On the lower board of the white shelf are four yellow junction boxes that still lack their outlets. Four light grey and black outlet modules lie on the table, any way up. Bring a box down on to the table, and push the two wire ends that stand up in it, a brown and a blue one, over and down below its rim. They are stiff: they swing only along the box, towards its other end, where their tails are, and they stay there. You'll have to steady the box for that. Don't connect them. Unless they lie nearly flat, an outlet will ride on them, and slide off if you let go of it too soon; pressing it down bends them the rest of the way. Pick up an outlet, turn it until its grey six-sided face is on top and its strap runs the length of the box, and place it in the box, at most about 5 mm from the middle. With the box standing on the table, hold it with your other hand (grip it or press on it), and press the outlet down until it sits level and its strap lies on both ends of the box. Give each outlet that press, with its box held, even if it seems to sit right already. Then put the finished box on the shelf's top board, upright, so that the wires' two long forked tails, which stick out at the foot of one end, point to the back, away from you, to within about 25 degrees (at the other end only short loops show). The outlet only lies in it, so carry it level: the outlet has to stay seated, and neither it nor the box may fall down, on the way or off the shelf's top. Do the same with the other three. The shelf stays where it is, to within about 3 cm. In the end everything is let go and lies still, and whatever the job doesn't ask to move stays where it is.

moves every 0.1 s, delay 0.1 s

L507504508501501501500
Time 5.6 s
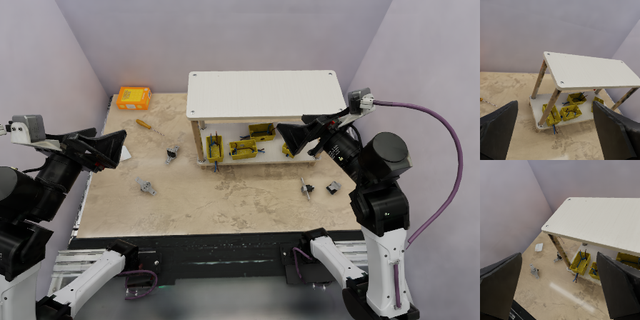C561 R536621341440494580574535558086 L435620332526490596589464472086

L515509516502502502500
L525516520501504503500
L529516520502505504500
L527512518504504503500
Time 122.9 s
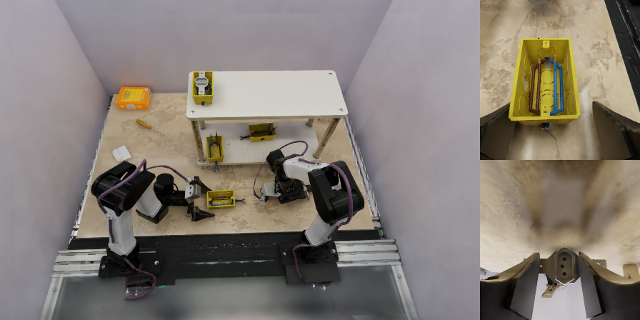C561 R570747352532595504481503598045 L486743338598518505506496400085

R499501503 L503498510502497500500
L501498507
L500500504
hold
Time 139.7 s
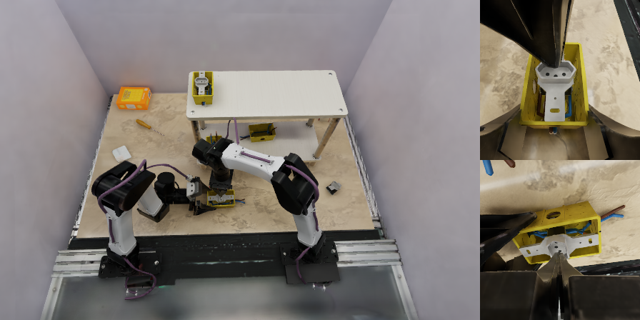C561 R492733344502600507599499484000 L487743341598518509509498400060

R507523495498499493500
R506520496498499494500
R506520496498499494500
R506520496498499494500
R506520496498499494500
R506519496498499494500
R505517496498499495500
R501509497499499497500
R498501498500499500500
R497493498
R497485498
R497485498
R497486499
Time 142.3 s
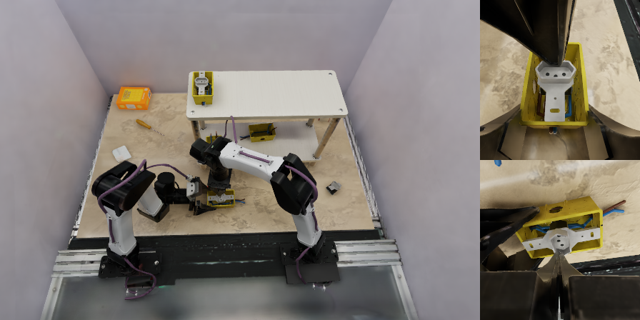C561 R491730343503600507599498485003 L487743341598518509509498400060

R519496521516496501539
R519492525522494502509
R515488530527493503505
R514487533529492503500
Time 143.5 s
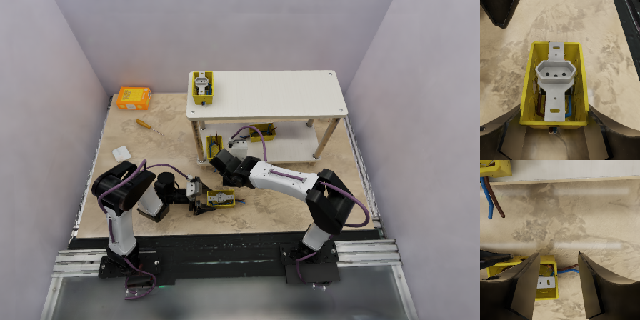C561 R505727357496580560600502504045 L487743341598518509509498400060

R516479539532496500500
R517477540532496500500
R515474541532496501500 L500487499
R514472541532495501500 L500475498499501500490
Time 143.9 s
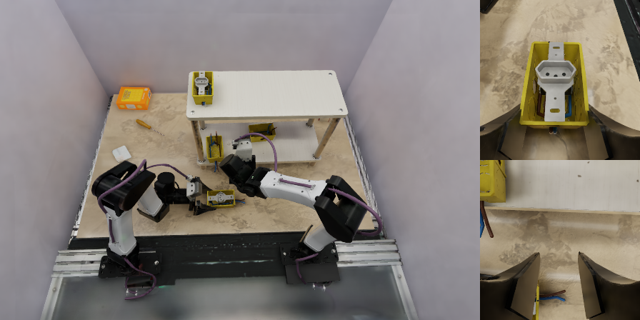C561 R510726364493564577599498510045 L487743341598518509509498400060

R511471539530494502500 L499460499
R508470538528493502500 L498453499
R506470535526494503500 L497459498497500501490
R506468535525494504500 L496464497495499503490
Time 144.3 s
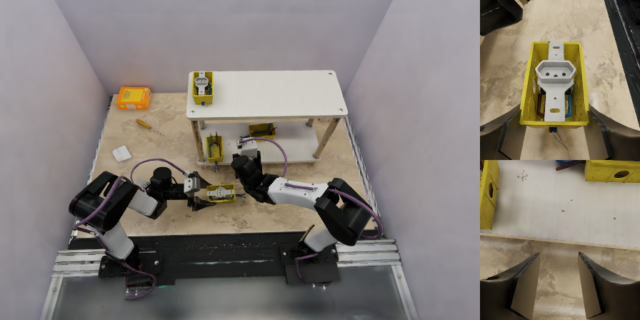C561 R515724372490547588599493515045 L487729341598515509509503400060

R507469534524494504500 L495466496493498504490
R509471534523493503500 L494464497493497504490
R509475533522494502500 L494460499493496503490
R508477532520495501500 L494461500493495503490
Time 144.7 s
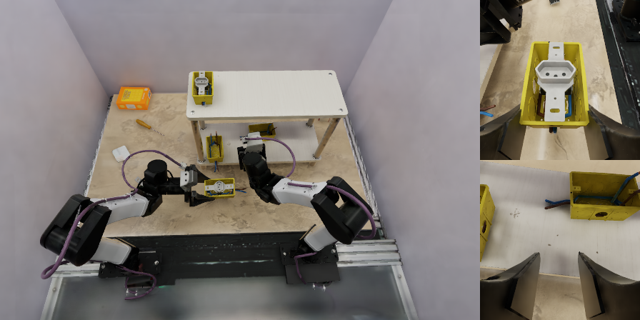C561 R518719381487531594598492516045 L487716341598515510509504401060

R507476532520496501500 L493462500492495504490
R504478523516496501500 L494476500492495504490
R501483522511497502500 L494475500492495503490
R498489522507497502500 L494473500492494503490
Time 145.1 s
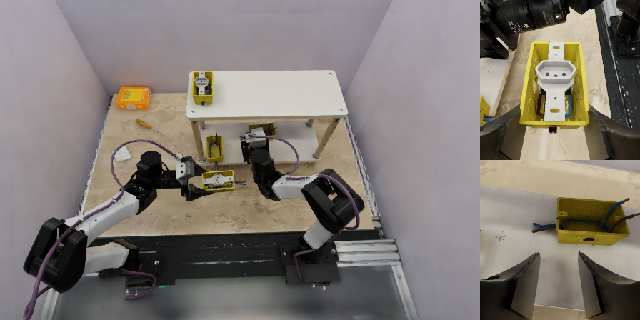C561 R521717389487521597598488515045 L486703340598516512511503401060

R497494527505498502500 L494463501493493503490
R496492523505498502500 L495466502496494502490
R497487517506498502500 L495464501497494501490
R497482509507498503500 L496468500495494502490
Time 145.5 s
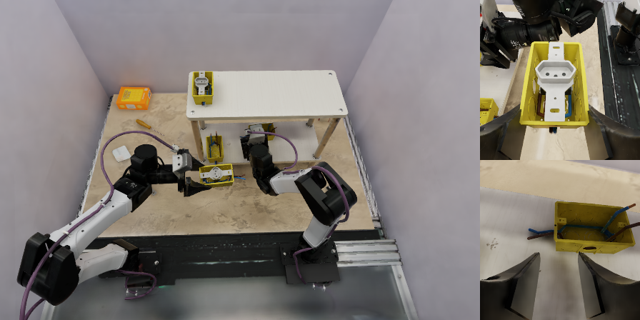C561 R521720394488522597598487516045 L485692340597516515515502401060

R497482508507498503500 L496463500494493502490
R497482508507498503500 L497467501497494502490
R497482508507498503500 L497465501497494501490
R497483507507498503500 L499466502496494502490
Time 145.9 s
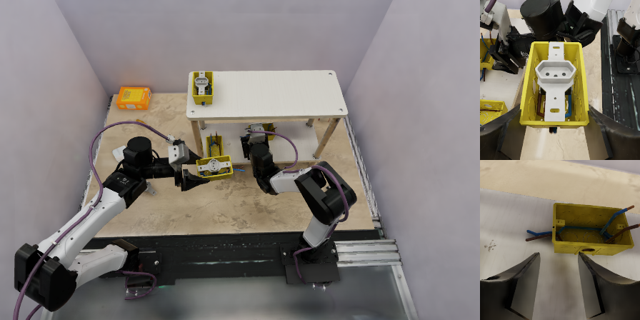C561 R521720395487522597598487516045 L484682341597517520520501402060

R497486505506498503500 L500461504495493502490
R499490503504499502500 L502454506496492502490
R500495502 L503456507496491502490
L503460509495490502490
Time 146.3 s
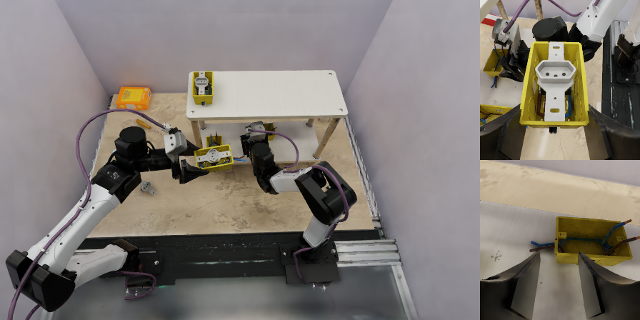C561 R520716396485516597598488517045 L484668342596517524525502403060

L501476507494492502490
L502476510495490502490
L503473513495488502490
L506463516496487502490
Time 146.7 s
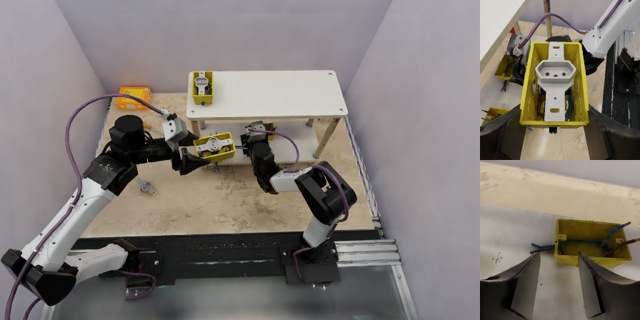C561 R520715396485516598598489517045 L486658344594518530531500405060

L504468513498489501490
L504469515498486500490
L505472518497484500490
L509466522497482500490
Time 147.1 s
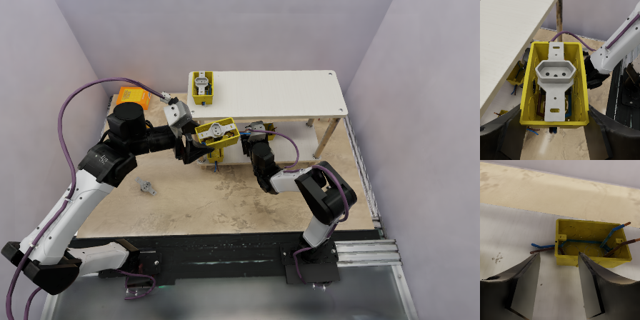C561 R520715396485516598598489517045 L488647347591518538539500408060

L509463530499477499490
L508466534499473499490
L506474538499469499490
L504480541500467498490
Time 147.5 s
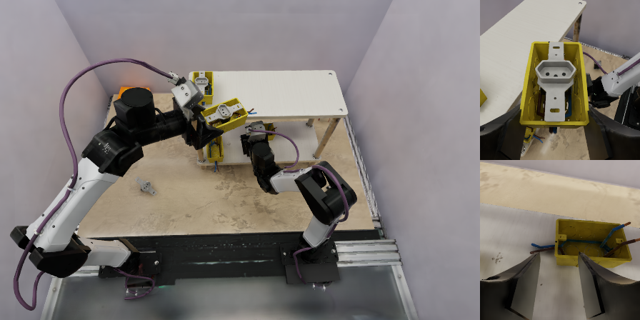C561 R520715396485516598598489517045 L493636354584517552553500415060

L501487543500466498490
L499490544501465497490
L497492543501465497490
L496494541501465496490
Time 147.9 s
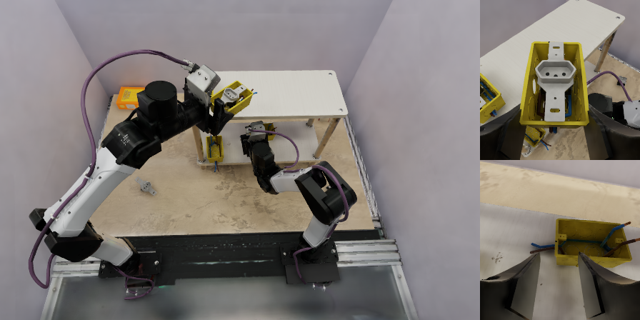C561 R520716396485516598598489517045 L497634364567519572573501432060

L495497538501465496490
L494499536501465497490
L494500535502465497490
L493500534502465497490
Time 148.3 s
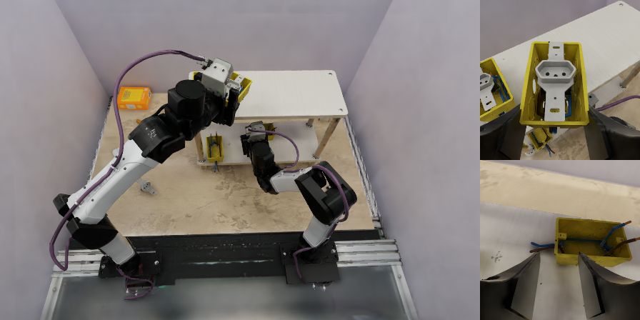C561 R520716396485516597598488517045 L500637374544520587589502454060

L491503532502465497490
L491504530502466497490
L494506528503468496490
L498507527503471495490
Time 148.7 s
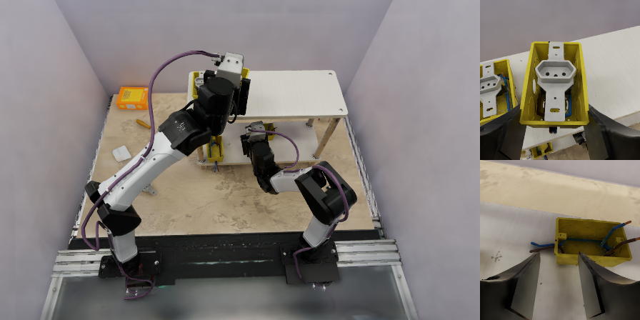C561 R520716396485516597598488517045 L502640384519519596598501480060

L497516521502480496490
L495521514501489498490
L492520507501495499490
L490509504502497497490
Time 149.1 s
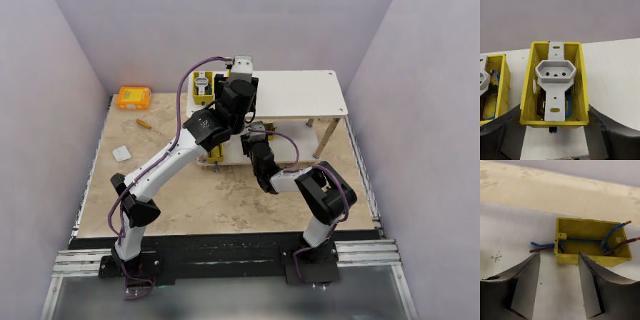C561 R520716396485516597598488517045 L505650391504520598600503495060

L488491502505497494490
L486487501505497494490
L486490502504497495490
L487492502503497496490
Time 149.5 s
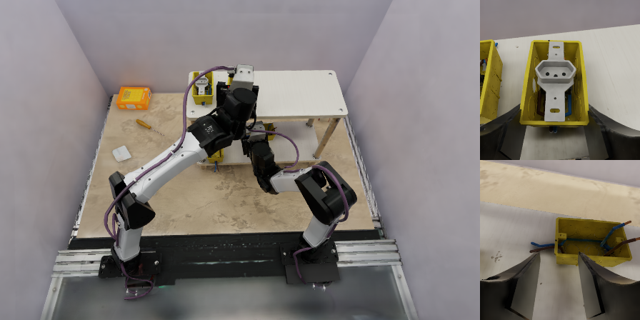C561 R520716396485516597598488517045 L505655391504520598600503495060

L487494503502496498490
L486497503502496499490
L486500504501495499490
L486501503501496500490
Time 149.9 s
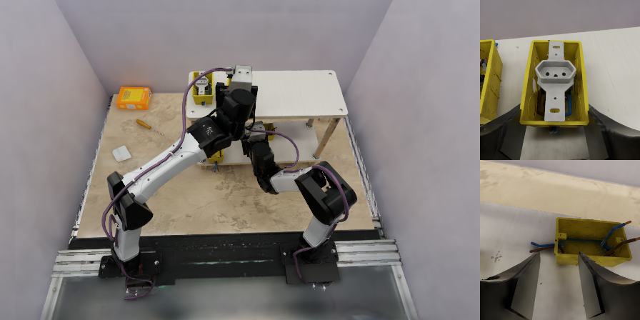C561 R520716396485516597598488517045 L505655392505519598600501495060

L486500503501496500490
L486501503500496501490
L486500503500496501490
L487501503500496501490
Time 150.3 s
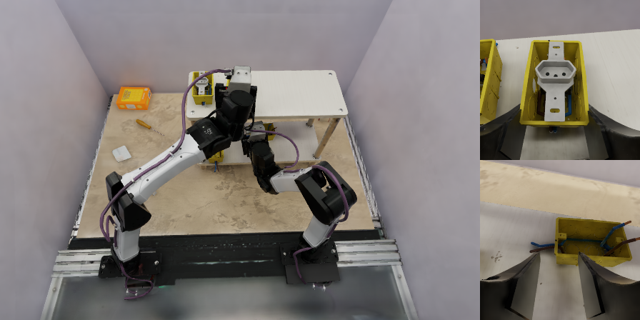C561 R520716396485516597598488517045 L504655392505518598600500495060

L487501503500496501490
L487500502500496501490
L488500502499496502490
L491501501499497502490
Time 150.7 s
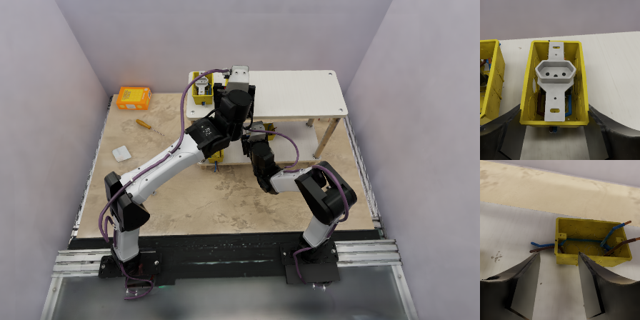C561 R520716396485516597598488517045 L503655392504517598600499496060

L494500499499498502490
L496500498
L496500498
L497500498
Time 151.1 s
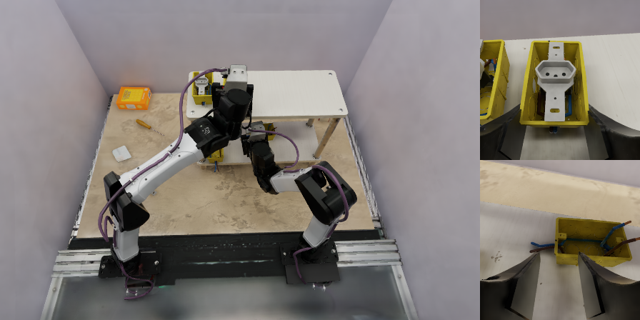C561 R520716396485516597598488517045 L502655393502518598600499498060

L498500499
hold
hold
hold
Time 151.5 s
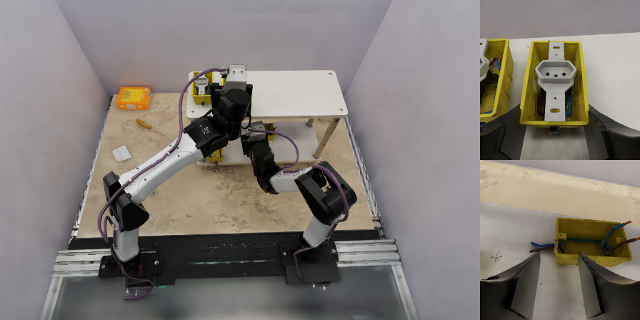C561 R520716396485516597598488517045 L501655392501518598600500499060

hold
L502500500
L503500500
L503500500
L503500500
R500507505494501499500 L502500500501501500519
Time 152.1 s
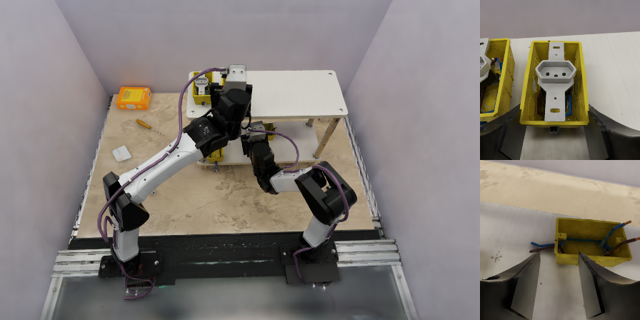C561 R520716396485516597598488517045 L500655392500519598600501499060

R501514509488501498500 L502500500501501500519
R500511516486502498500 L502500500501500500518
R498510519486502498500 L503500500
R497515517486501498500 L500501491500499499500
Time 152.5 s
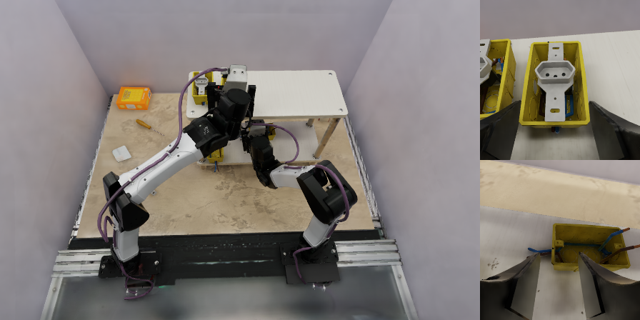C561 R520714400487521597598489516045 L500655392500519598600503499077

R497522515485501498500 L497502482499498501500
R499525514485501498500 L498498476
R499524515485501498500 L498491471
R499520509489501498500 L501488476501500497500
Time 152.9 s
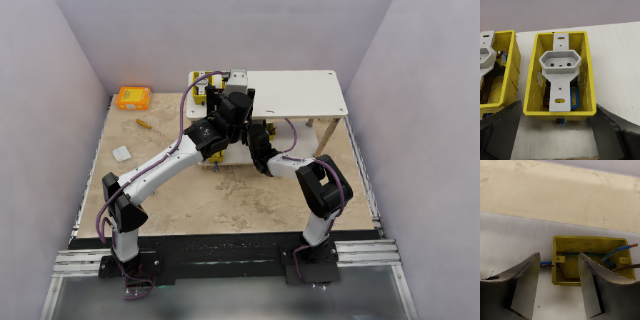C561 R519716407488531594598490516045 L499657390497520598600507501077

R499518505490500498500 L500489478501500496500
R500519500491500498500 L499492482500499496500
R500518501491501499500 L501496482500500497500
R499515501493501499500 L503497485500500497500
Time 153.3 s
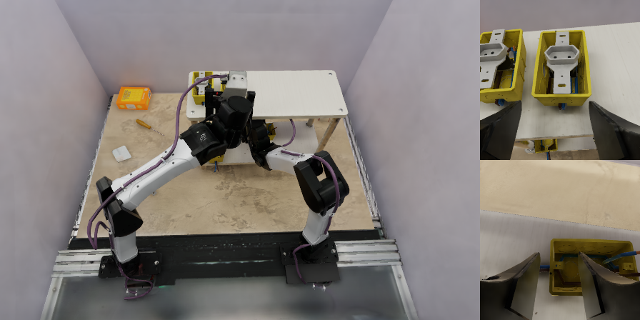C561 R519719409489538592598489516045 L499654384497519598600506502077

R499512502494501499500 L503495486500501496500
R500510502495501499500 L503493488501501495500
R500509503496501499500 L504493487501501495500
R500508504497501500500 L505491486501502495500
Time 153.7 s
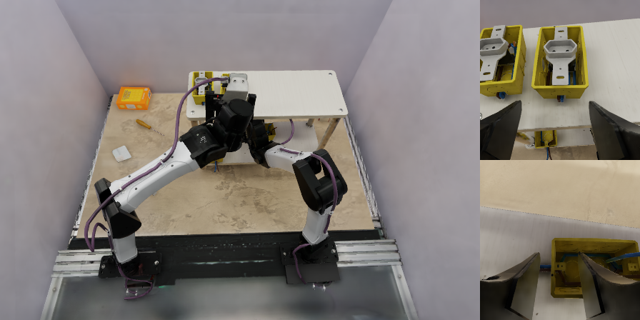C561 R519720410490541590598489516045 L499653382498519598600506501077

R500509504497501499500 L506491486501502495500
R500508503497500500500 L505494489501502495500
R499507502 L503495492500501496500
R499506501 L502496494500501496500
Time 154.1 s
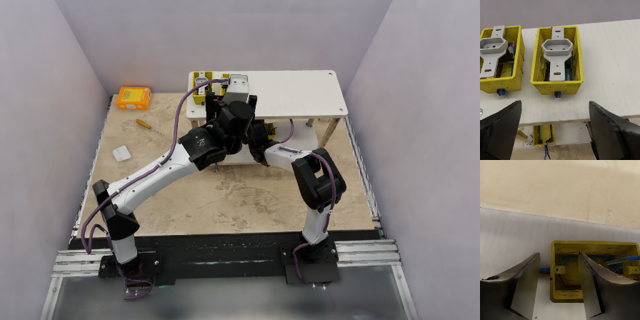C561 R519721411490543590598489516045 L500651379499518598600505500077

R499505501 L503497495500501496500
R499505501 L503496495501501496500
R499505500 L503496495501501496500
R500504500 L503496495501501496500
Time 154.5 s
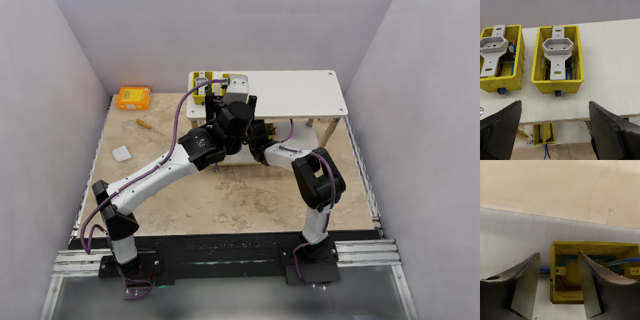C561 R519722411490543590598489516045 L500652379499518598600505500077

R500503500 L503497496501500497500
L503499498
L502501501
L501501502
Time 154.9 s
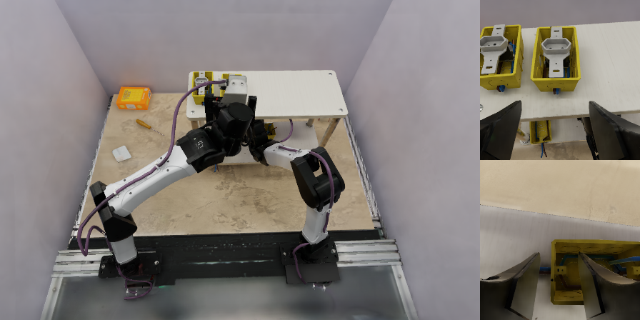C561 R519723411490544589598489516045 L500650378500518598600502499077

L501502502
L500502502
L500502502
L500503501
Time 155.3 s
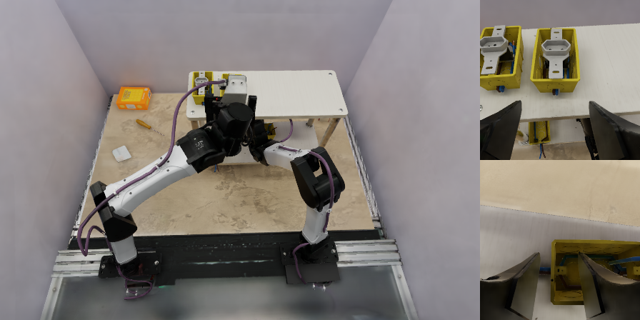C561 R519723411490544589598489516045 L500650378500517599600501500077

L500503501
L500503501
L501502501
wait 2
R500499500500500500460
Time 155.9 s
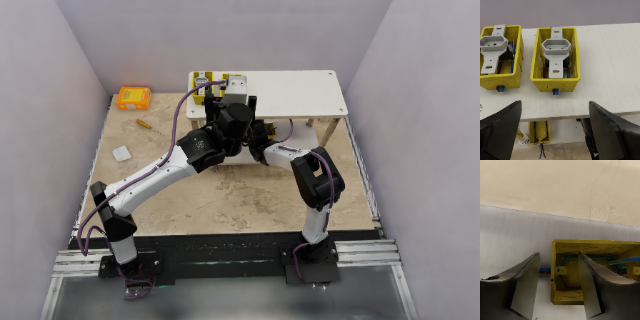C561 R519723411490544589598489516045 L500650378500517599600501500077

R500499500500500500460
R500499500500500500466
R500499500500500500487
R500499500500500500487
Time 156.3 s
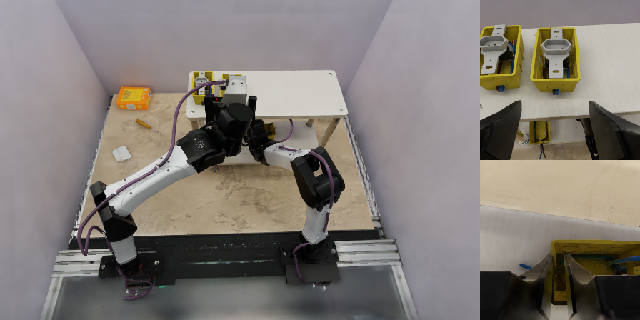C561 R519723411490545589598489516014 L500650378500517598600501500077

R500499500500500500487
hold
hold
L499498500
L499498500
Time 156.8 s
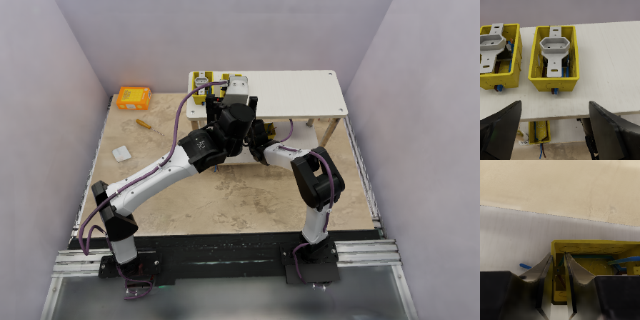C561 R519723411490545589598489516014 L501651378500518598600502500077

L499498500
L499498499
L499498499
L499498499
L499498500
L499498500
L499498499
L500498499
L500498499
L499498500
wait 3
R501488499507502500490 L495503490497506503509
R502477498514503500490 L491506480494511507509
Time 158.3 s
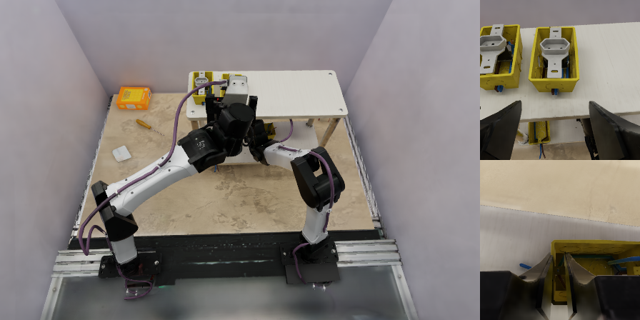C561 R519723411490545589598489516014 L501651378500517598600501500078

R503476491515504501490 L483509469492517510506
R505477484515504501490 L476510462491520510500
R502479485512502501490 L482510468493517508500
R502485476508502500490 L485514470492519507500
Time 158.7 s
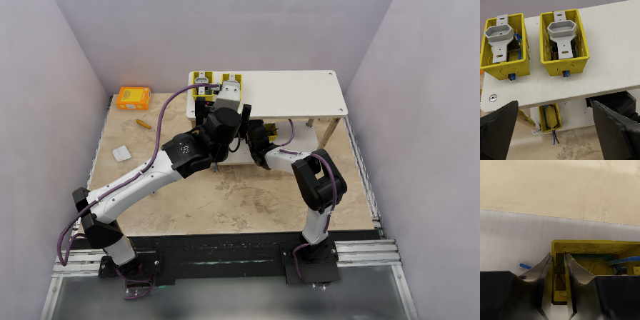C561 R521721409493538592599489512014 L494651371509523597599508489085

R504493467504502498490 L488522472491520507500
R505498468501502498490 L493528478491518508500
R504499463 L490528477491520507500
R506500462500502498490 L486525479492521505500
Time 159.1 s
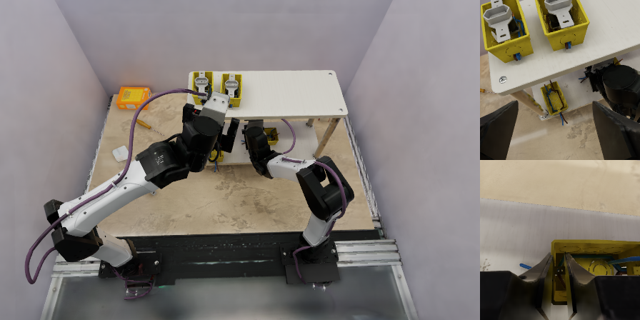C561 R521718402493535593599488512014 L490653362523530593596511473085

R508505453499502497490 L480532478491524505500
R507505450499502497490 L479532476490526504500
R508505450500503498490 L481532477491528503500
R511507451499504497490 L485536477490529503500
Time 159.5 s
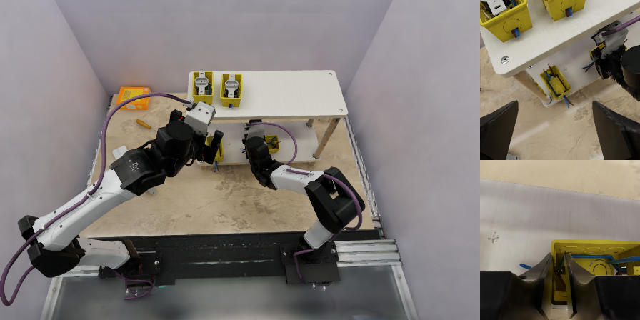C561 R521718390492535593598488513014 L481659357537537585589512456085

R512506453499506497490 L486541477490531503500
R512504455499507497490 L488542477490532503500
R501504457499509497490 L488542476490532502500
R493507457498511496490 L490541475491532500500
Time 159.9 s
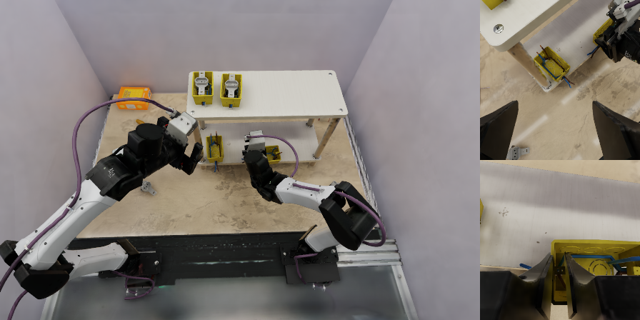C561 R521716378493534594599488512014 L471668353552545573578510439085

R494511467497511495490 L497532478493527499500
R489512473497510496490 L499531478494526498500
R485510479499510497490 L499529479494526497500
R479511478499508497490 L495531481494525497500
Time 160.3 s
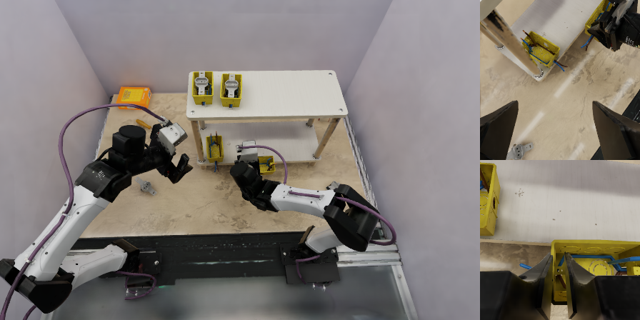C561 R515717368497537593599488508014 L466676349564549559565506424085

R474513475499505496490 L492534481494524496500
R475514475499505496490 L494536479495526495500
R478513477500505496490 L495535478495525494500
R477515476500505495490 L495536479496525493500
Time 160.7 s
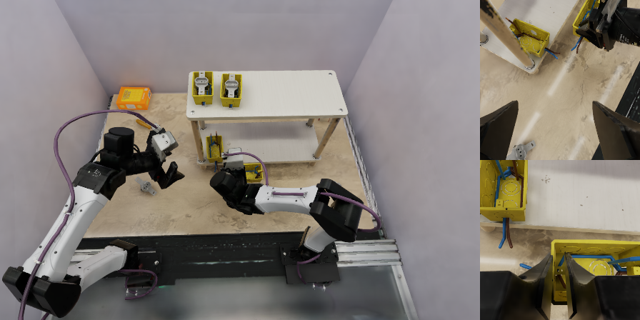C561 R503720361497539592599489508014 L460685347572551547553502415085

R477515476500505495490 L495537479497525491500
R479514478501505495490 L496538480496524491500
R479514478501504495490 L496540481496522490500
R479514478501504495490 L498538482498521489500
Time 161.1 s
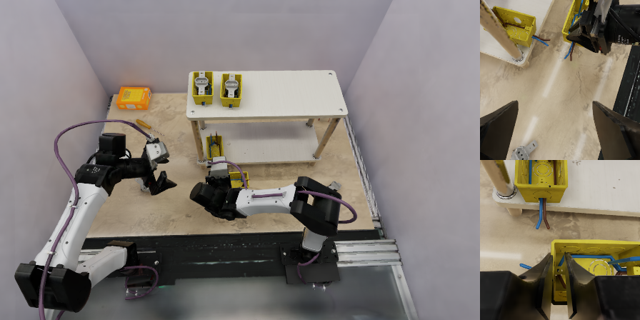C561 R491723354496542591599490509014 L455695345580550535540500408085

R479513480502504495490 L498536482499519488500
R479516481501503495490 L497538483499518487500
R482520482501503495490 L497539483500517486500
R493525489502503496490 L498541484501517485500
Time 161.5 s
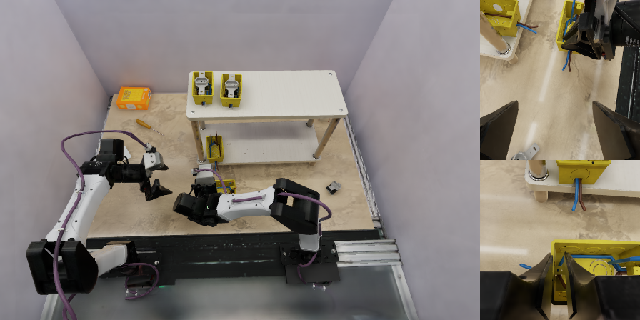C561 R480727348496545589599492509014 L450707344585547523527499404085

R501528494503502496490 L500539484501515484500
R509522498503502496490 L504524485501512485500
R511519499504502496490 L506518487503509485500
R513519499503502494490 L508513489503507485500
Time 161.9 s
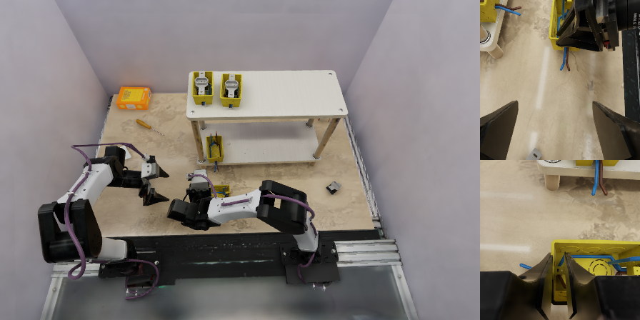C561 R475733346496546589600494508014 L447720343590543512514499401085

R515521498503501493490 L508514490502506485500
R517520498503501492490 L508512490499504486500
R516516498503501492490 L510508489498502488500
R515512498503501492490 L512504488496500489500
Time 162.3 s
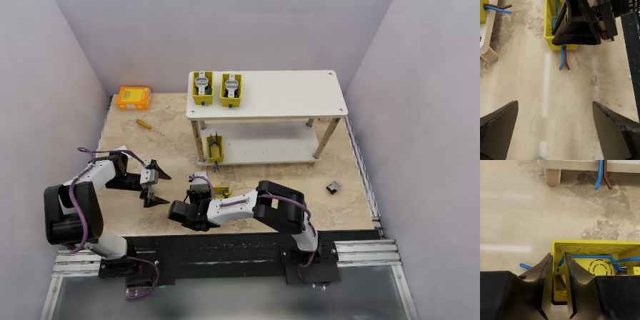C561 R475736346496546589600495507014 L447726343592539507506505400085

R514511499503501493490 L513503488494498490500
R514510499504501493490 L513504489494498490500
R514509499504501493490 L513504490493498490500
R514508499503501493490 L514503490492498491500
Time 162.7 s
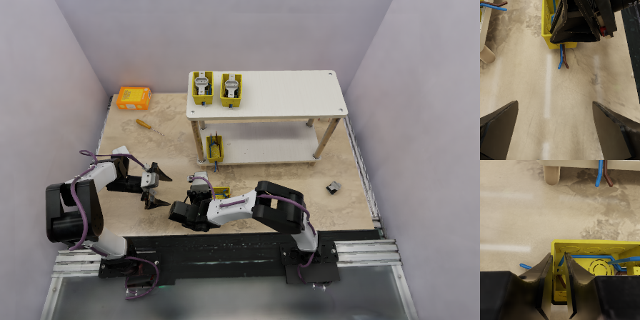C561 R476737346496546589600494507014 L447728343592538507505507400085

R510504499503501494490 L514502490492498491500
R506500499502500497490 L513501489491498490500
R503498499 L511499489492498490500
R503499499 L510497489492498490500
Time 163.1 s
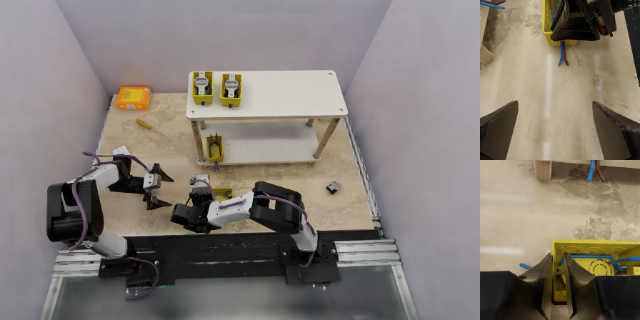C561 R479739346499544590599489506014 L449730343592538507505507400085

L511497488491498490500
L511496487491498490500
L511496487491498490500
L509496489492499491500
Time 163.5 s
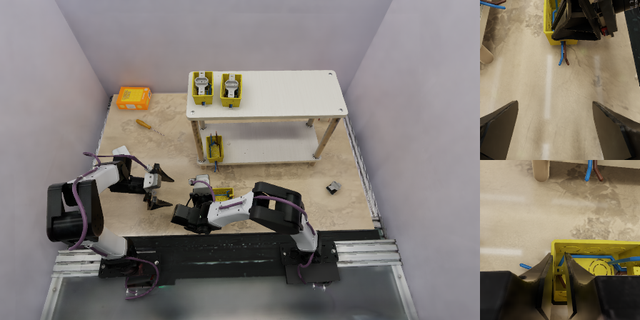C561 R479739346499543590599489506014 L449730342593537508506505400085

L507495494495499493500
L505495497497499495500
L503495497499499497500
L501497498
